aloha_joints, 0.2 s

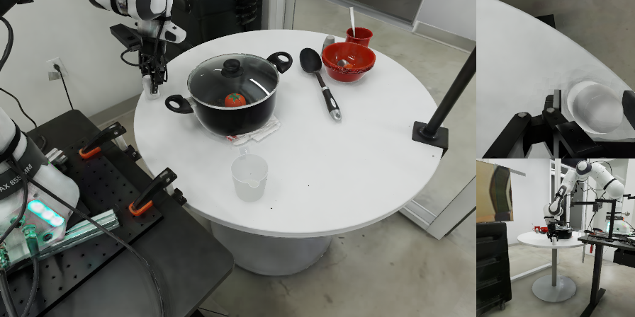R joints 16 44 13 -117 3 143 34, 410 289 33, -34 6 -94, 16 99 0, 60. Camera 59 -467 582, 45 47 -76, 69 -72 -4
[0.288, 0.772, 0.230, -2.035, 0.050, 2.500, 0.601, 0.68]

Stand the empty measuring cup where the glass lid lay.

[0.282, 0.742, 0.236, -2.050, 0.053, 2.483, 0.603, 0.68]
